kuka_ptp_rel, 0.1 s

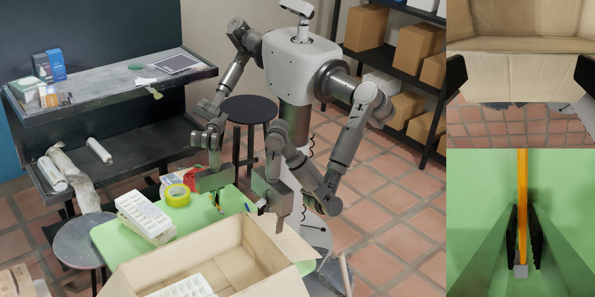R joints 145 -109 -128 -52 22 106 138, 419 7 12, -1 0 -100, -100 9 1, 10. L joints -133 -76 115 -113 -45 141 -47, 472 419 251, -1 0 -100, -3 -100 0, 94. Camera 1255 1299 1341, -46 -68 -56, -83 56 0

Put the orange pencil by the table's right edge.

R: GRIP(0.0)
